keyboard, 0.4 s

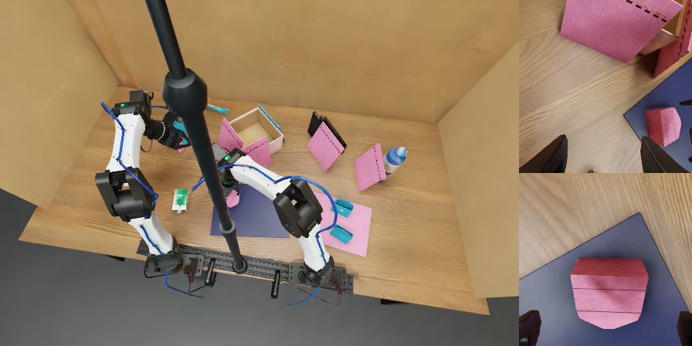R -117 902 408, -21 97 9, 52 3 86, 92. L -258 785 537, 52 82 23, 75 -31 -58, 47. Camera 1003, 1 89 46, 100 -1 0

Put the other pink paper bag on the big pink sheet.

R> a1 f8 L> x1
